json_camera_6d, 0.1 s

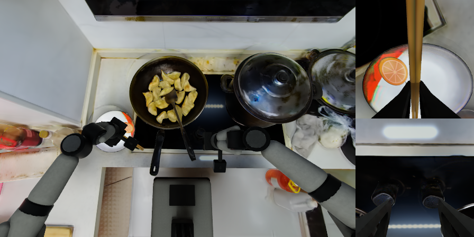R 145 97 648, -2 18 98, -100 0 -2, 57. L -249 72 679, 0 26 97, -52 82 -22, 10. Camera 763, 0 -25 -97
{"right": {"position": [0.145, 0.097, 0.648], "rotation": [-0.001, 0.984, -0.176, -1.000, -0.004, -0.016], "gripper": 0.057}, "left": {"position": [-0.249, 0.072, 0.679], "rotation": [0.852, 0.506, -0.135, -0.523, 0.824, -0.217], "gripper": 0.010}}

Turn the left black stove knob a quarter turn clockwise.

{"right": {"position": [0.137, 0.089, 0.654], "rotation": [0.105, 0.979, -0.174, -0.994, 0.099, -0.043], "gripper": 0.058}, "left": {"position": [-0.254, 0.075, 0.650], "rotation": [0.856, 0.501, -0.129, -0.517, 0.825, -0.229], "gripper": 0.005}}
